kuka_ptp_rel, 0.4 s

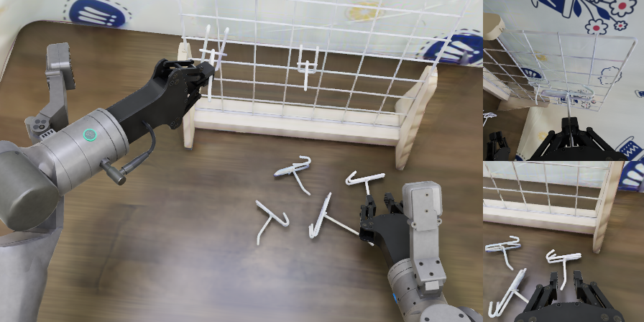R joints 4 33 -46 -93 41 8 -28, 482 -137 60, 87 19 -46, 21 -98 1, 21. L joints -8 4 -9 -109 -125 36 54, 522 117 309, 75 -63 -22, 24 -6 97, 3. Camera 131 36 905, 42 4 -90, 10 -100 0

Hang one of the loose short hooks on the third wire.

R: PTP_REL {A1 -0.01, A2 -0.02, A3 0.03, A4 0.08, A5 -0.11, A6 0.05, A7 -0.01}
R: GRIP(22.1)
L: PTP_REL {A1 -1.93, A2 1.52, A3 2.17, A4 3.07, A5 -4.10, A6 -2.19, A7 -3.24}
L: GRIP(0.0)
